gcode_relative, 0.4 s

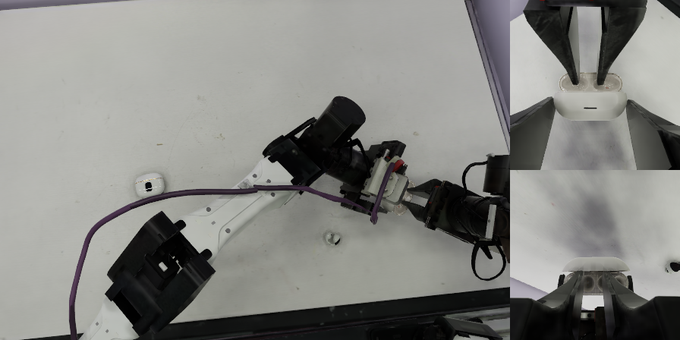R 247 -308 80, 30 10 -95, -84 50 -21, 16. L 265 -272 81, -45 -85 -29, -84 51 -20, 68. Camera 135 -11 771, 27 -3 -96, -11 -99 0

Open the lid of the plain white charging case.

T1 G91 G1 X-8.3 Y3.3 Z19.8 A-0.2 B0.4 C8.1 S16.2
T2 G91 G1 X24.1 Y31.0 Z6.4 A-2.4 B2.6 C9.0 S27.5
